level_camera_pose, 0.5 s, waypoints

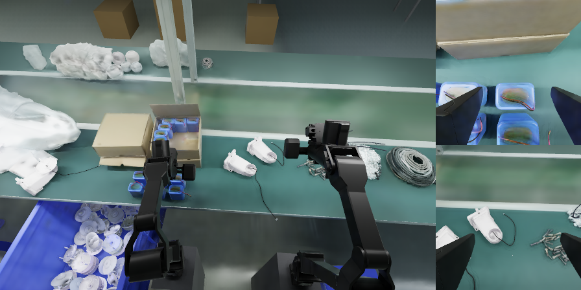R 306 575 456, 3 61 79, 100 -1 -3, 86. L -169 752 452, 4 85 53, 100 -1 -5, 69. Camera 876, 1 79 62, 100 -1 0
R577644364503561579600499497086 L458688363504585553600499495069

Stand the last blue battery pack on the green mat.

L458676363504585553600499495069
